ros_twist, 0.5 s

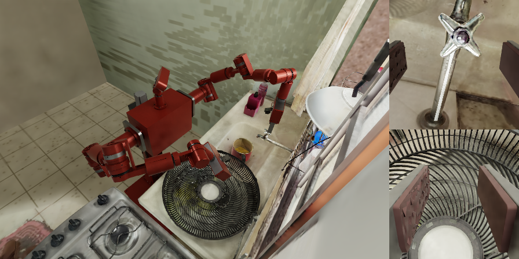R 497 17 191, 27 51 -82, 89 -46 1, 32. L 530 331 277, 0 0 -100, -33 94 0, 63. Base. Head 42 34. Camera 739 -484 997, -48 52 -71, 74 68 0

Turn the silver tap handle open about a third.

right_twist: {linear: {x: 0.000, y: 0.000, z: 0.000}, angular: {x: 0.00, y: 0.00, z: 0.00}}
right_gripper: {position: 0.032}
left_twist: {linear: {x: -0.005, y: 0.006, z: -0.036}, angular: {x: 0.01, y: 0.00, z: 0.01}}
left_gripper: {position: 0.062}
cmd_vel: {linear: {x: 0.000, y: 0.000}, angular: {z: 0.000}}
head: {pan: 0.00, tilt: 0.00}
